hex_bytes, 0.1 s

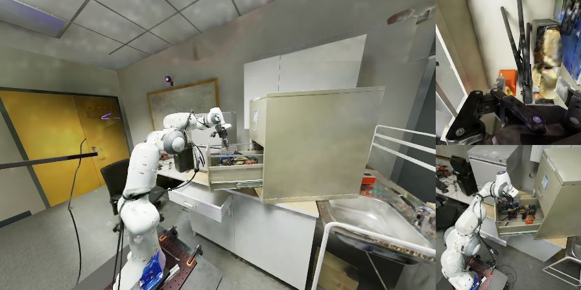R 73 279 966, 29 95 -7, 7 5 100, 76. Camera 658, -1 24 97, 100 6 0

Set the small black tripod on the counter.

7F980A8938087E6803114
